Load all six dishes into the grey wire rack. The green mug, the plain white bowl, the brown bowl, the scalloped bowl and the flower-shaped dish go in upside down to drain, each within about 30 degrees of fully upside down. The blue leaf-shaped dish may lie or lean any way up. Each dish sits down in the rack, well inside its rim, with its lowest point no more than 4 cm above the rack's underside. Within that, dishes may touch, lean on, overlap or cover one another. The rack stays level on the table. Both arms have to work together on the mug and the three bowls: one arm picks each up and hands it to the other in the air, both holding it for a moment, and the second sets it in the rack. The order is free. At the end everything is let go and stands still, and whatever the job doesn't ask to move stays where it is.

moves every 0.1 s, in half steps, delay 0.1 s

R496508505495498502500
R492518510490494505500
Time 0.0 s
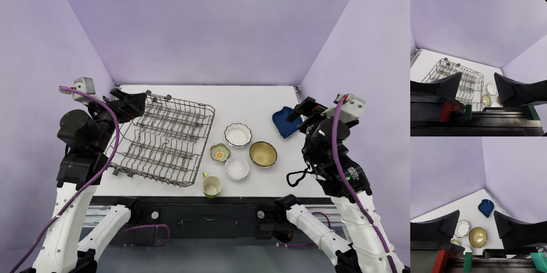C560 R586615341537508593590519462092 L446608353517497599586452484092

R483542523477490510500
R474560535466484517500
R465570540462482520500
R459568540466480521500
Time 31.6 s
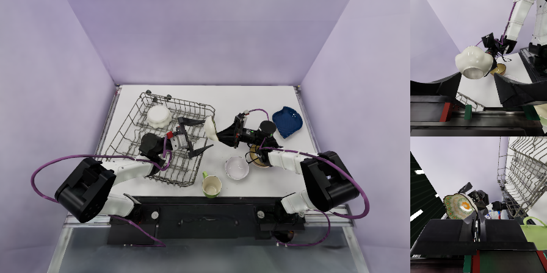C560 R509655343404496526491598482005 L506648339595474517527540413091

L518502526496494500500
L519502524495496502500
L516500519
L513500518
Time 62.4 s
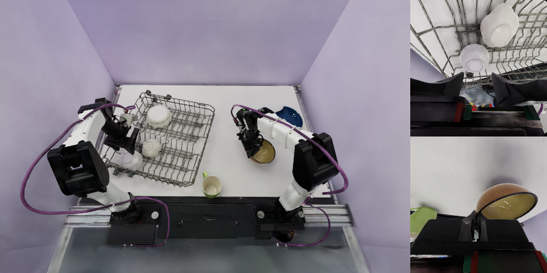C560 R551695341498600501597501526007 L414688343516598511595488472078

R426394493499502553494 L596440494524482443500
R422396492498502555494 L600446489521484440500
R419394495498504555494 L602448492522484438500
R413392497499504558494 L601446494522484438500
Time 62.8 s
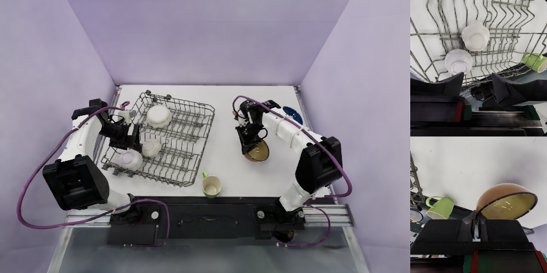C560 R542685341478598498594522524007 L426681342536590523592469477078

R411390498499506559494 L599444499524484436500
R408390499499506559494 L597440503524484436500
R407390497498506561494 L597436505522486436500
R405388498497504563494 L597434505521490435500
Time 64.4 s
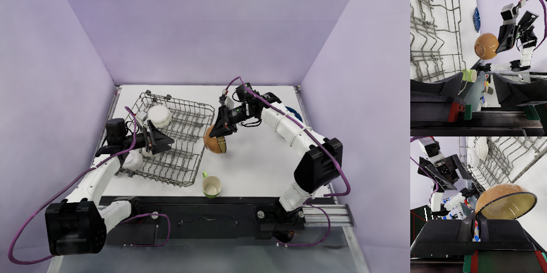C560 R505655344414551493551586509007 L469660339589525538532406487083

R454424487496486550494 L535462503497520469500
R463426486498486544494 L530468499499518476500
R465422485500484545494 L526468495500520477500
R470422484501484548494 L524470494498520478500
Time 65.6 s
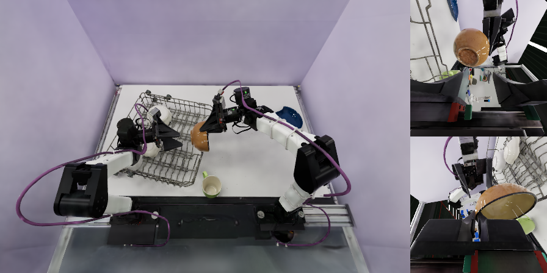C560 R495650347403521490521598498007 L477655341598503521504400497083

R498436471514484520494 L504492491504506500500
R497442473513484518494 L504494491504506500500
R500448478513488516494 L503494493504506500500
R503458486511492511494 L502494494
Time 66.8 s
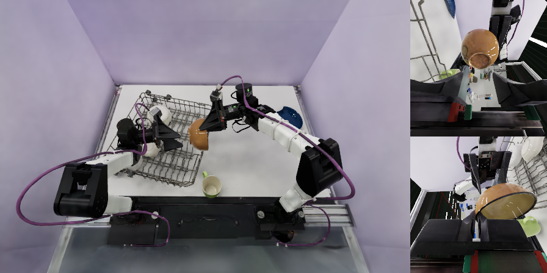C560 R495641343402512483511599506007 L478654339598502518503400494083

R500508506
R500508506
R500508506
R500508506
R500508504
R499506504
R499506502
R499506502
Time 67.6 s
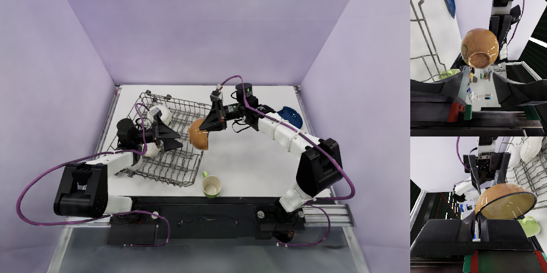C560 R495641343402512484512599506007 L478654339598502518503400494083

R499504502
R500504500
R500504500
hold
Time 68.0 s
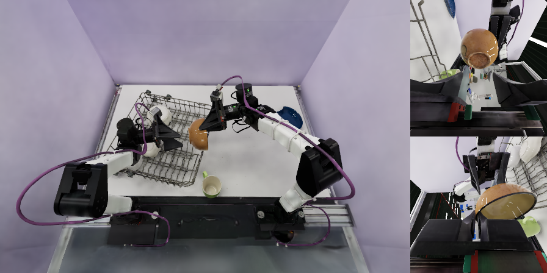C560 R495641343402513484512599506007 L478654339598502518503400494083

L509498510
L518494520500502500500
L530494522
L536496518499502497500
L534500511
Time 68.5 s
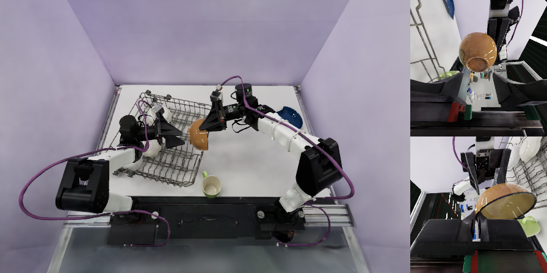C560 R495642343402513484512599505007 L480653342599502516503400493083

L529500509499500497500
L524496509
L521492508
L517494506
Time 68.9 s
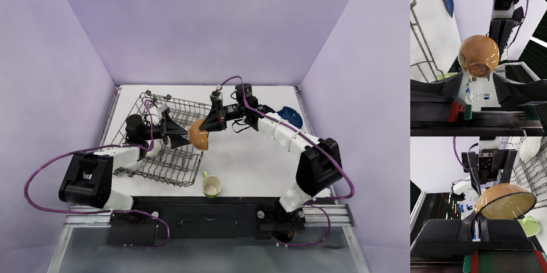C560 R495642343402513484512599505007 L485654343599502514502400495083

L511494504
L507496505
L503496503502498501495
L503496503502498501495
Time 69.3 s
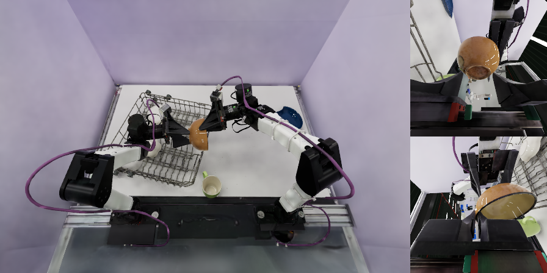C560 R495642343402513484512599505007 L486654343599501514502400495083

L504496501502498501492
L504498501502498501495
L504500500502500501493
L504498500
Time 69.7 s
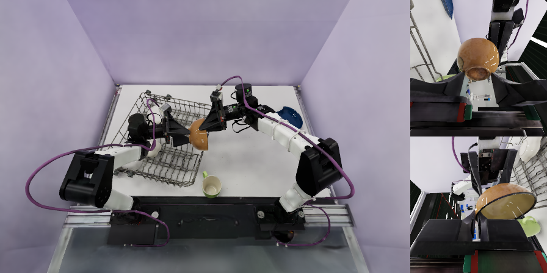C560 R495642343402513484512599505007 L487653343599502515502400495074

L504498500502500501494
L504500500502500501495
L505498498503500499491
L503498497503500499493
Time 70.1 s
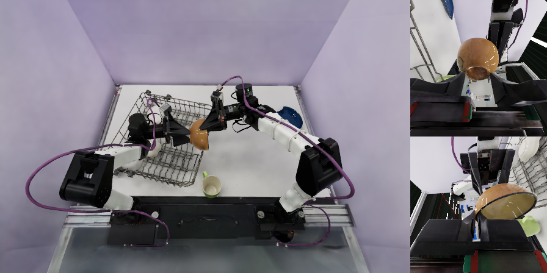C560 R495642344402513484513599504007 L487654344599502515503400495070

R497498497 L503498497503500499485
L503498497503500499485
L503498497503500499485
L503498497
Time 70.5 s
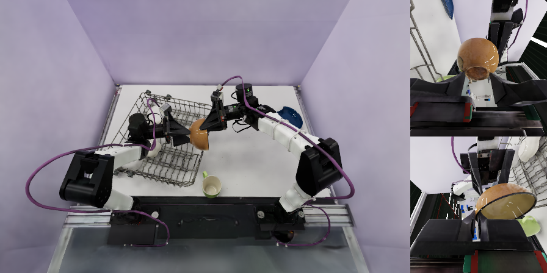C560 R495642344402513485513599504007 L487654344599502515503400495069

L503498497
hold
L501500496
L500500496
L497500497
R497500497 L497500497
R496500499 L497500497
L498500495
R496500499 L498500495
R496500499 L497500497
R496500499 L497500497
R496500499 L497500497
R496500499 L498500495
R496500499 L493500495
R496500499 L490500494
R496500499 L488500493
R496502499 L487500495
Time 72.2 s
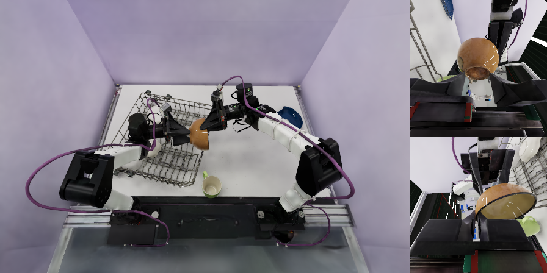C560 R495642344402513484512599505007 L487653344599501516502400494068

R497502497501500498532 L487502495
R497502497501500498532 L490502494
R498502499501500498528 L490502492
R503508503 L490502492
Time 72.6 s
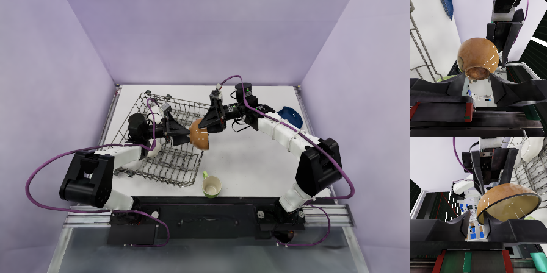C560 R494641343402512483511599506037 L487653344599501516502400494068

R506510507 L490500494
R506510507 L491498495
R504510506 L493494497
R509508504 L493494495
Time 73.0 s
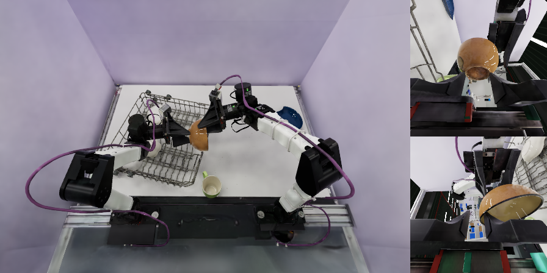C560 R494640343402512483511599507038 L486654343599502516503400495068

R513506505 L496494494
R528504506 L493496495
R540498507 L493496497
R556496500501502492500 L482500497503492508490
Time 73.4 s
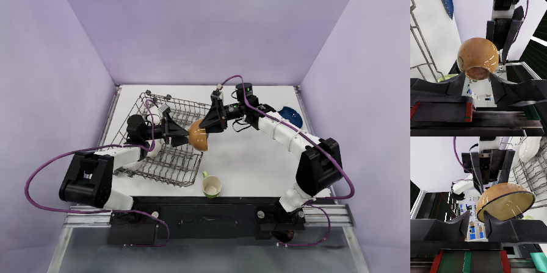C560 R496642344402514484513599506038 L485654343599501515502400493068

R567492487505502487500 L474504496505484515490
R551500457511502476500 L462508498509476527490
R533514429515502467500 L455520504508470535490
R512530413516502459500 L451538516502468546490
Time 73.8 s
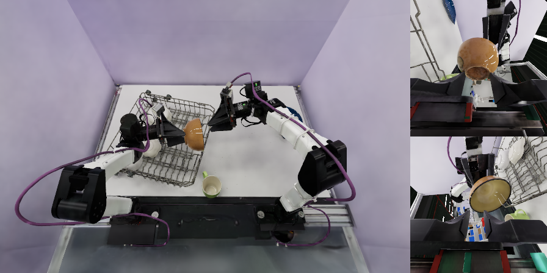C560 R504642345403521489520598508038 L481651341597505522508401486068

R496542409517504455500 L450544524497470552490
R492558415514506452500 L449544526494476560490
R493570424513510449500 L448546519491484563490
R494580431510512446500 L447550510486490563490
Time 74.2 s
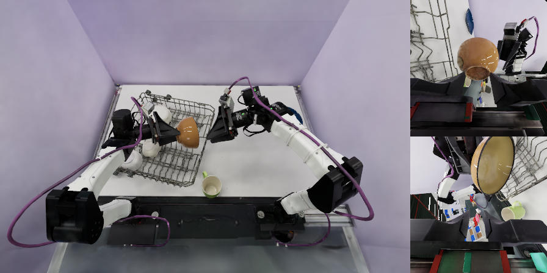C560 R503643332408538492536591520038 L475654345590524537531406485068

R495584436511512444500 L445552503484496564490
R496584438511512444500 L449560500478500562490
R497584441509514443500 L449562498476504562490
R502584443509516443500 L458564492475506561490
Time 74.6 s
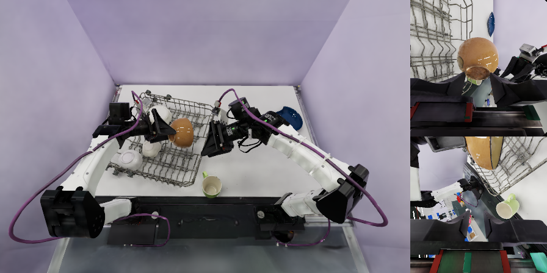C560 R499651321419558496555579527038 L468659348577550541558419490068

R504584446508516445500 L464564488475508561490
R507584449510518446500 L482562480473512558490
R508584452511518444500 L495562474473512558490
R509590459511518444500 L506558472472512558490
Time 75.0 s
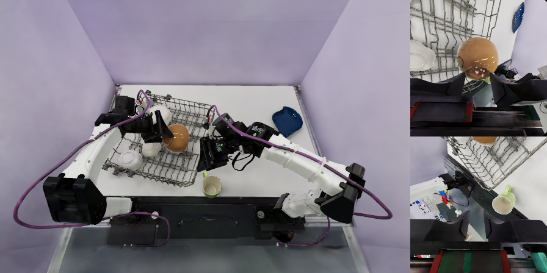C560 R497659310434575501571563532038 L463668349560572534578438496068

R511594466511518444500 L509554471472510556490
R512572485508518456500 L503538480477508543490
R512560492511516461500 L501534481478506541490
R512550496512516464500 L501530481478504541490
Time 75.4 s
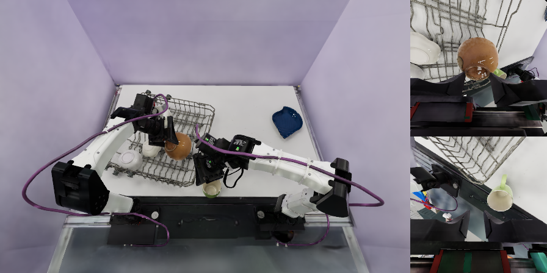C560 R496670303453588504584543534038 L466676346543587524590457495068

R506542496510512468500 L505526482479502537490
R506540496511510466500 L506526479477504538490
R510536502510512468500 L500524478477502538490
R512532502510510468500 L495520481478502536490
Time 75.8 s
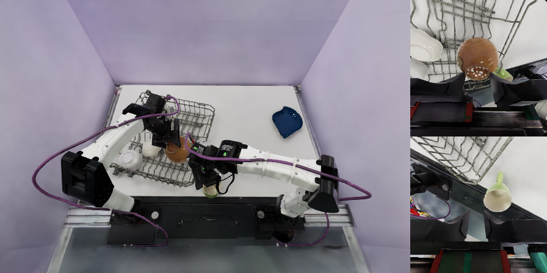C560 R496676301466594508589530534038 L468680345529594518596471494068

R514526503508510473500 L492516482480502531490
R516524504509510471500 L489516479479502533490
R516524504510510469500 L486514480478502536490
R516526504511508466500 L489516479476504540490
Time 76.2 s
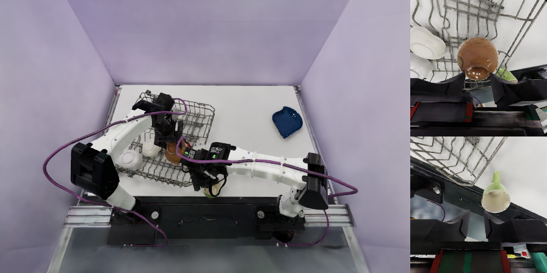C560 R496679301476597511592519534038 L468683345518598513598483494068

R516524504510508468500 L487514478476504536490
R520522503511508472500 L482512474477504532490
R521514506508508479500 L480506473482502525490
R519508505508508486500 L481500476484502520490
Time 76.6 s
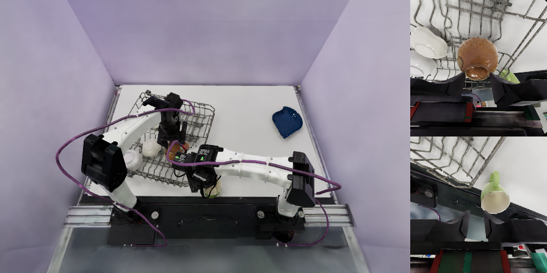C560 R496682300487598513594508534038 L469685346508599508600493493068

R518506505507506488500 L484498475485502516490
R513506505506506490500 L485498477486502514490
R513506505505506491500 L487500478486502514490
R511506504505506491500 L489502479487502512490
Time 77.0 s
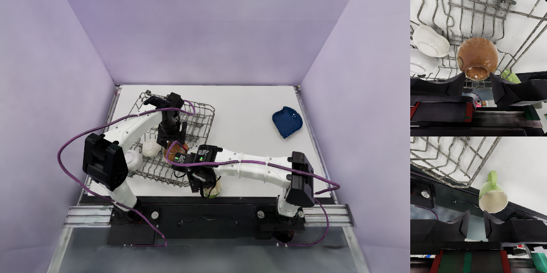C560 R497682301489598514594505534038 L468685345505600507600496493068

R510506502505506493500 L490502477488500510490
R508506501504504495500 L489500479491500507490
R504502501 L491498486494500504490
L495498492
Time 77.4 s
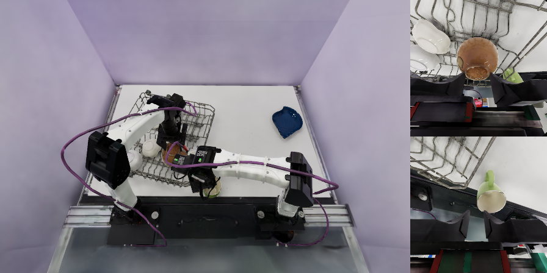C560 R498683301492598516595502532038 L467686343500600503600500493068

hold
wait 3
R500514500 L504506500
R500528500 L510516497
R499550504 L510534497
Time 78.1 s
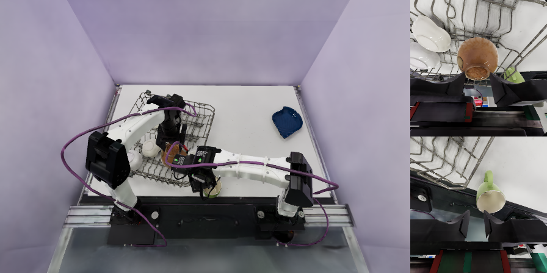C560 R498683301493598517595501531038 L467686342499600502600501493068

R497572507 L510554495
R496576511 L506564496
R491570514 L503562497
R489552513 L505548504
